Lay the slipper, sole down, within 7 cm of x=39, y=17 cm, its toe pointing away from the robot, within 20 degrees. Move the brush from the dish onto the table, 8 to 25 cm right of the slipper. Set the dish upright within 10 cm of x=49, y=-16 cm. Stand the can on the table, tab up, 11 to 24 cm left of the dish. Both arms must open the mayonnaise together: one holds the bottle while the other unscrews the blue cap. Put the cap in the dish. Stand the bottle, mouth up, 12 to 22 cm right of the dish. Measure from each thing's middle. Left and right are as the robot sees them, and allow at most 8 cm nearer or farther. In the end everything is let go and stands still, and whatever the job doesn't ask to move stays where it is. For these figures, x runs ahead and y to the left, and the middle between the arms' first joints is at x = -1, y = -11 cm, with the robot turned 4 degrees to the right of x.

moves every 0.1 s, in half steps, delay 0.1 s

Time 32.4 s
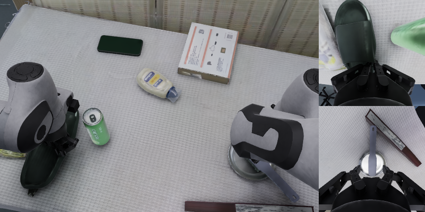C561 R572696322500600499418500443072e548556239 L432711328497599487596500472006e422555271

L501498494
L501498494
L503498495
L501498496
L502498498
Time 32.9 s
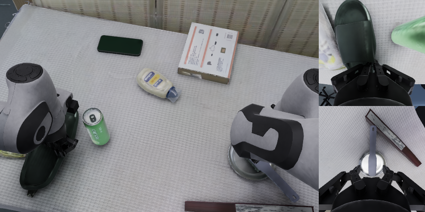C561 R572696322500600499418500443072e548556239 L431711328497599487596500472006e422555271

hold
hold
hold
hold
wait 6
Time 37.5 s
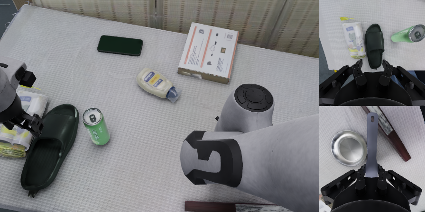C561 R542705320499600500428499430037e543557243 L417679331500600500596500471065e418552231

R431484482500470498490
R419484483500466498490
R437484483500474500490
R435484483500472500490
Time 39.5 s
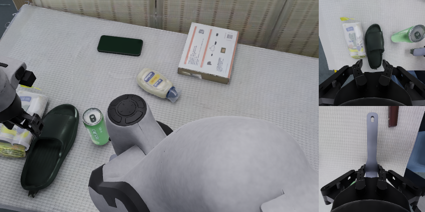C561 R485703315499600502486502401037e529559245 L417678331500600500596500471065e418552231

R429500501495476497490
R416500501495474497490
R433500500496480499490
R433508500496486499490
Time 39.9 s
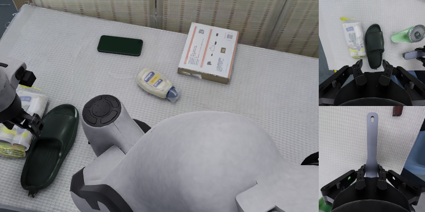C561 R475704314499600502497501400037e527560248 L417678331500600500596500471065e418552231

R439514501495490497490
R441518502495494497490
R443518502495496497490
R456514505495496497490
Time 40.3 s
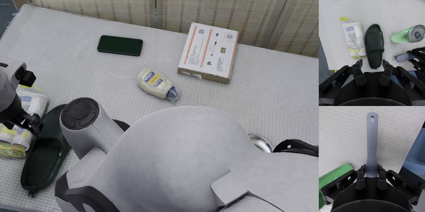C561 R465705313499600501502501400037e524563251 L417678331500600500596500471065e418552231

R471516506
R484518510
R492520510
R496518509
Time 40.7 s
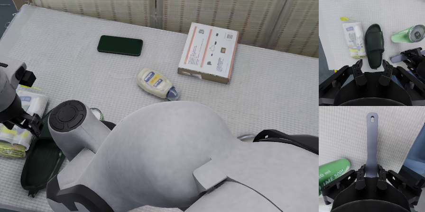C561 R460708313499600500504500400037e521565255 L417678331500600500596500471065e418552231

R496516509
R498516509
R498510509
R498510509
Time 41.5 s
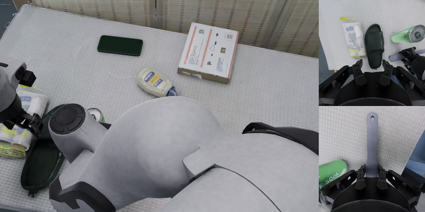C561 R460713312500600499504499400037e520568258 L417679331500600500596500471065e418552232

R496496511
R498496511
R498496511
R500498508
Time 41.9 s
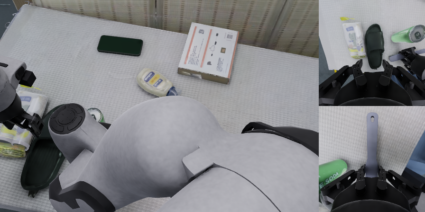C561 R459713313500600499503499400037e520568258 L417679331500600500596500471065e418552232

R499498504
hold
hold
hold
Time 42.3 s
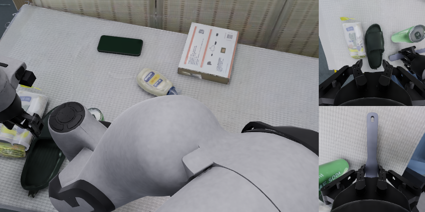C561 R459712314500600499503499400037e520568258 L417679331500600500596500471065e418552232

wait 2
R504500499500500500522
R504500499500500500522
R504500499500500500522
R502500498500500500514
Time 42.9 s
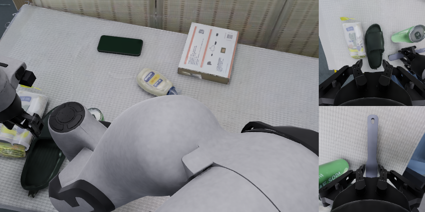C561 R459713314500600499503499400049e520568258 L417679331500600500596500471065e418552232

R502478498
R502454498
R525436503500498498500
R546420507
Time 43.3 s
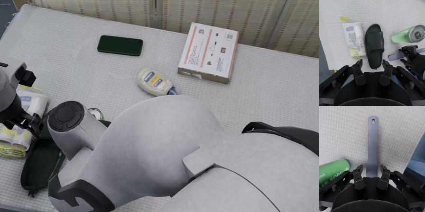C561 R459711314501600500503500400059e520568257 L417679331500600500596500471065e418552232

R561420508498496500500
R581440507494492501470
R595460502492488500470
R602476501489484498474
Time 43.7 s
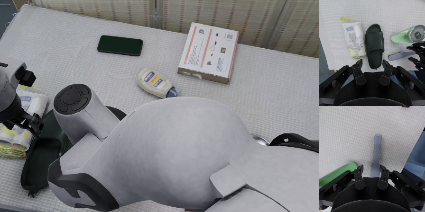C561 R467702319502600500506499400049e524563252 L417679331500600500596500471065e418552232

R574486494490488500484
R570492493490482500494
R573496495487478499500
R584496499485472497500
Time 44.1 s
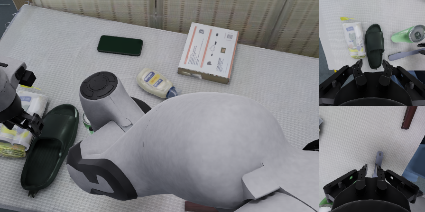C561 R480701321505600496514495401028e528562251 L417679331500600500596500471065e418552232

R565494496488480501500
R570494503488480501500
R573494507485476499500
R584496511483472497500
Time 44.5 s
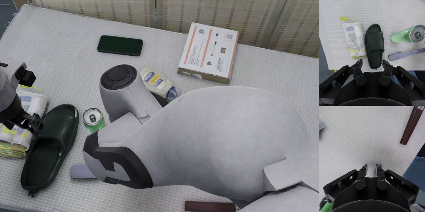C561 R491702322508599490525489404028e531562252 L417679331500600500596500471065e418552232

R563494509487478499500
R566498515487478499500
R571502516487474499500
R582506519485470497500
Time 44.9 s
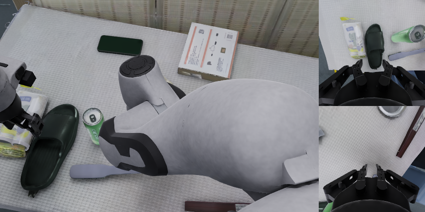C561 R502701324512598485535482408028e534562252 L417679331500600500596500471065e418552232

R563508515489478498500
R567510518487476499500
R572512520485474497500
R582510521485470495500
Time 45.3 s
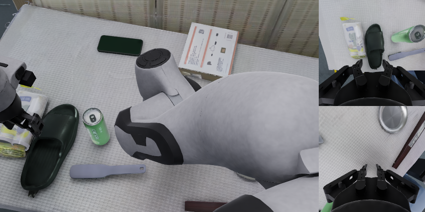C561 R513702326516597481545476414028e536563254 L417678331500600500596500471065e418552232

R561510520487476499500
R563510519487476499500
R570510520485474499500
R583510523485470497500
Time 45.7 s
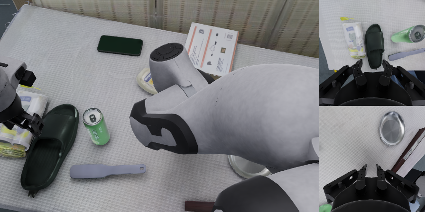C561 R524703329522595478554470421028e539564257 L417678331500600500596500471065e418552232

R561510520487478499500
R566510521487478499500 L500490500
R565510519487478499500 L500480500
R568510520487478499500 L500472500
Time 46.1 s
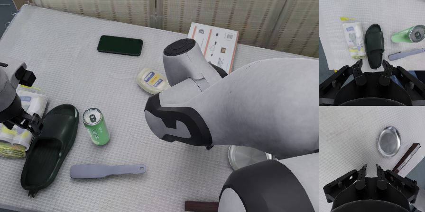C561 R536704332527593475561464430028e541566260 L417678331500600500596500471065e418552231

R561510518490482500500 L500470498
R553508517492486502500 L501466496
R542508514494490501500 L501466494
R533506511495492503500 L500468492
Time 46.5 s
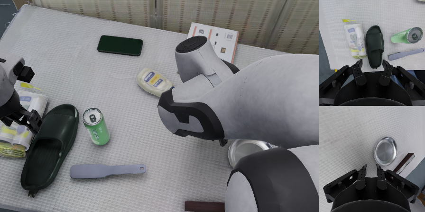C561 R545704334531592474566460436028e543568262 L417675332500600500596500471065e419552230

R526504509495494503500 L500470492
R522504508497494503500 L500474492
R520504508497494503500 L501476494
R520504506497494503500 L501478494
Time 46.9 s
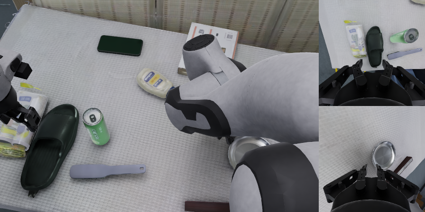C561 R549705335531591474567459438028e544569263 L417672331500600500596500471065e419552227

R520504506497496503500 L501478494
R517504505 L501480494
R511504504 L501486494
R507504503 L500490492
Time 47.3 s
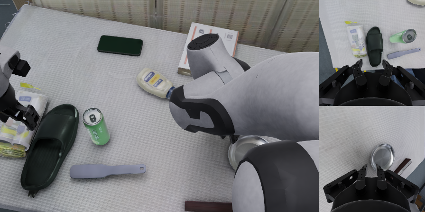C561 R552705336532591473567459438028e545569263 L417670332500600500596500471065e419553226

R502504502 L500492492
L500492492
L503492493
L501494494
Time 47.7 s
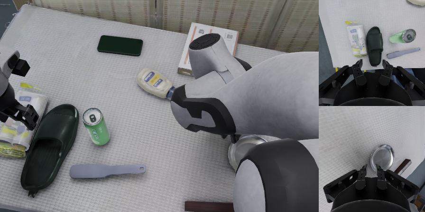C561 R553705336531591473568459439028e545570263 L417669331500600500596500471065e419553225

L501496496
R496500499
R496498499
R496498499
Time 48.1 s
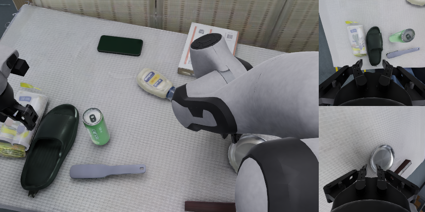C561 R553706336531591473568459440028e546570264 L417668331500600500596500471065e419553224

hold
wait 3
R504506501
R507512505
R511518506
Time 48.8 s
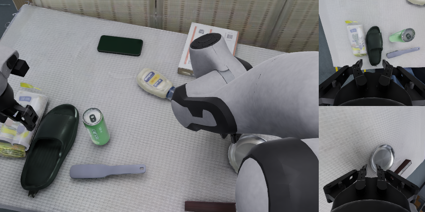C561 R553706336531591473568459440028e546570264 L417669330500600499596500471065e419553224

R514522509
R515526513
R517526515
R519528510
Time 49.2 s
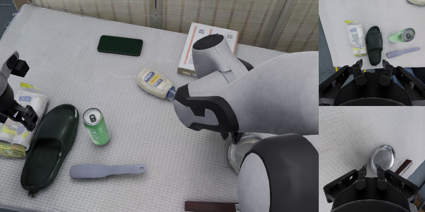C561 R554708337530591472568459439028e547571265 L417669330500600499596500471065e419553224

R519528504
R520526500
R520524498
R516522499
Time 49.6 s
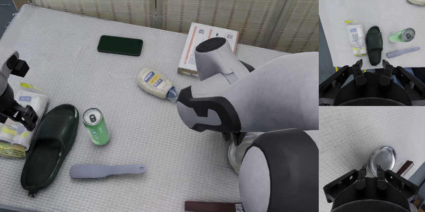C561 R556711336530591471568458440028e548573267 L417669330500600499596500471065e419553224

R514520497
R510520498504496499500
R508520498504496499500
R506520499504496499500
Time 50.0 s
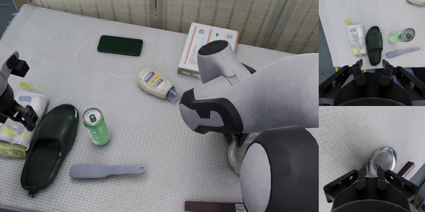C561 R557713336530591470568458440028e549574268 L417669330500600499596500471065e419553224

R506520501506496499500
R506516501506498499500
R506514501
R506514501
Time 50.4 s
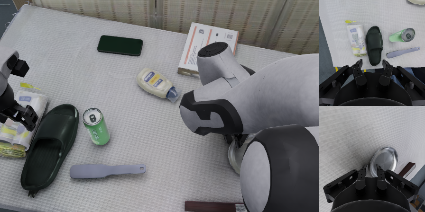C561 R557714336530591471568458440028e549574268 L417669330500600499596500471065e419553224

R506512501
R506514501
R506514501
R506512501
R506510499
R505508497502500498472
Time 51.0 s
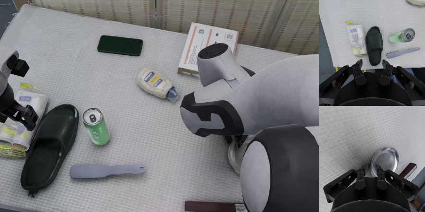C561 R558715336530591472569459440028e549574268 L417669331500600500596500471065e419553224

R503506497502500498472
R500502498500502498476
R492494500500502500486
R485476499500500500489
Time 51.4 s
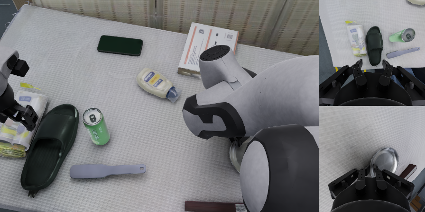C561 R559715336531591473568459440011e549574268 L417669331500600500596500471065e419553224

R482454500498500500489
R454442506497500497489
R429438511495500495490
R409442515493502497492
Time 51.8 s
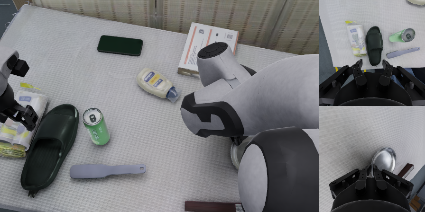C561 R558711336533590473568457441007e547573267 L417669331500600500596500471065e419553224

R392458519491504496495
R385470518489506494500
R385478518486506493500
R386484520486506493500
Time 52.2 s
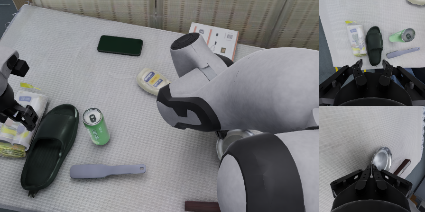C561 R546706339538588472567453443004e542573268 L417669331500600500596500471065e419553224

R386488522484506491497
R388490522484508491497
R386490522484508491497
R384490523482508492497
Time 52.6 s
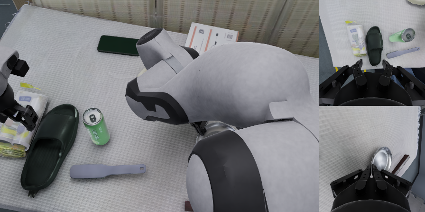C561 R531706342544584468564446445004e535578273 L417669331500600500596500471065e419553224

R384488523482508492497
R382488523482508494497
R380490523485508495497
R380490523485510497497
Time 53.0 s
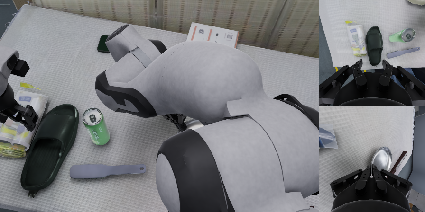C561 R517706345550579464560439448004e527587278 L417669331500600500596500471065e419553224

R384496521485510499497
R393500517488510501497
R405502514488510502497
R418500509489508504497
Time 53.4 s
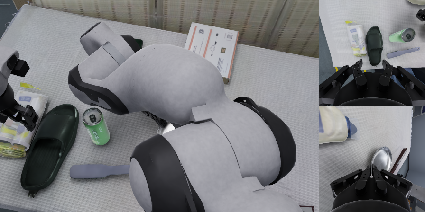C561 R504707348553576462557435450004e519597282 L417669331500600500596500471065e419553224

R434496506491508504497
R446498503491508506497
R455498499491510506497
R462498496491510506497
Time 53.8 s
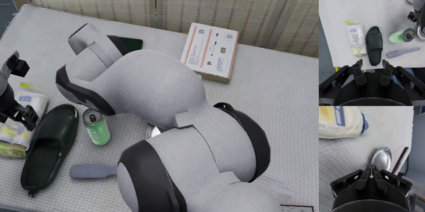C561 R497710350553575461557434450004e514605284 L417669331500600500596500471065e419553224

R466496493491508506497
R470496492491508506497
R471496490491508506497
R473492489491508506497
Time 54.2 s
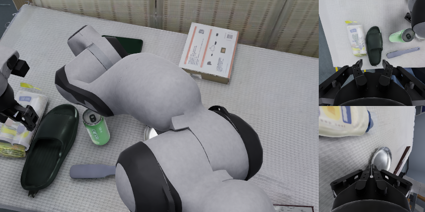C561 R495713351553575461556434450004e513608285 L417669331500600500596500471065e419553224

R475490489493506506497
R475488489493506506497
R475488489493506506497
R475488489493506506497
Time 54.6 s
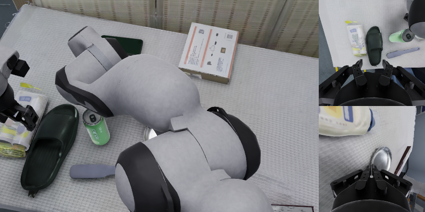C561 R495714351553575460556434450004e513610285 L417669331500600500596500471065e419553224

R475488489493506506497
R475488489493506506497
R475488489493506506497
R477488489493506506497
R484488493495504503497
R493488497
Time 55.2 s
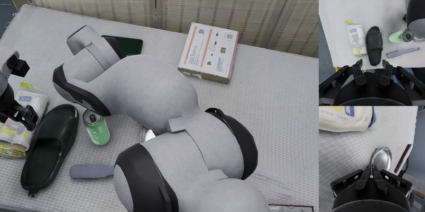C561 R493714350551575457556434450004e512611285 L417669331500600500596500471065e419553224

R500492500
R502496500
hold
hold
